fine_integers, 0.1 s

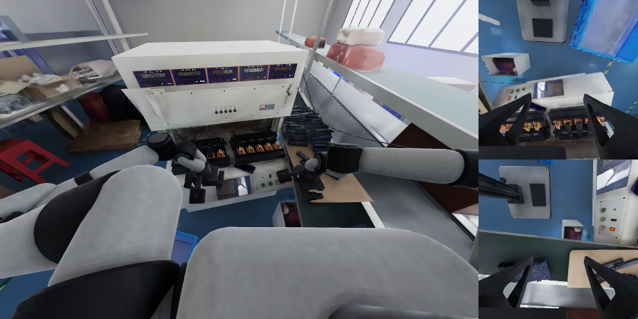R 346 -179 257, -1 0 -100, 100 0 -1, 89. L 349 183 264, -1 -3 -100, -2 100 -3, 89. Base. Camera 65 60 715, 70 0 -72, 1 -100 0
34611,-17931,25723,-22124,-22184,97,8886,34904,18342,26401,278,-31261,527,8906,0,0,0

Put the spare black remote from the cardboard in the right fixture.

34602,-17927,25714,-22123,-22182,99,8886,34904,18342,26401,277,-31261,528,8901,980,-7,32
